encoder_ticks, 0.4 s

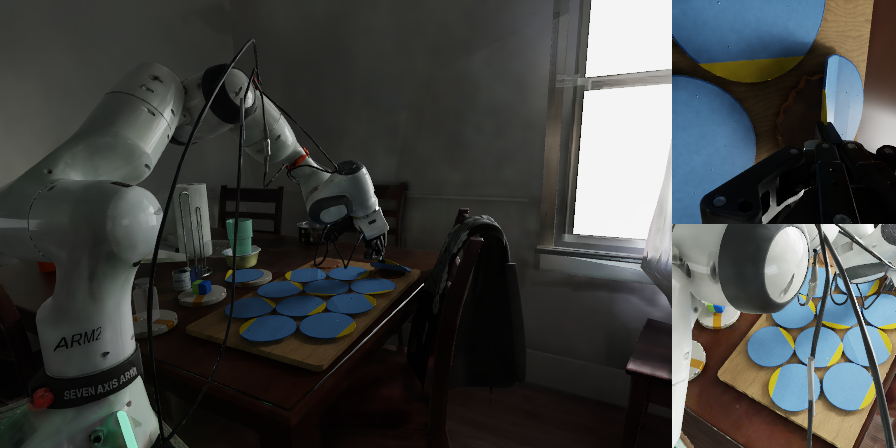R joints 28 46 -20 -94 60 166 39, 786 111 73, 52 14 -84, 82 21 54, 2. Camera -123 -622 437, 69 69 -21, 70 -71 -4
2368,2574,1821,981,2735,3933,2490,2

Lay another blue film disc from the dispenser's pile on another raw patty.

2362,2582,1830,981,2746,3941,2478,18
